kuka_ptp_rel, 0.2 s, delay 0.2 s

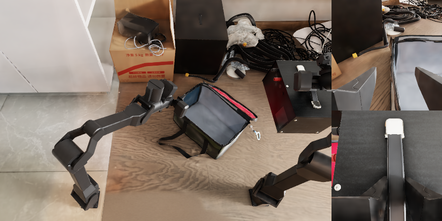R joints -31 92 113 -81 -17 -25, 326 -472 324, 57 0 -82, -2 -100 -1, 15. L joints -41 102 66 13 6 2, 389 -24 188, 63 -67 -38, -73 -68 0, 46. Camera -127 41 881, 53 -1 -85, -1 -100 0

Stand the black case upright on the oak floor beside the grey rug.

R: PTP_REL {A1 -5.16, A2 2.74, A3 -0.53, A4 2.47, A5 -1.02, A6 -1.08}
R: GRIP(0.0)
L: PTP_REL {A1 -0.59, A2 8.16, A3 19.05, A4 -22.10, A5 -1.10, A6 0.34}
L: GRIP(44.0)
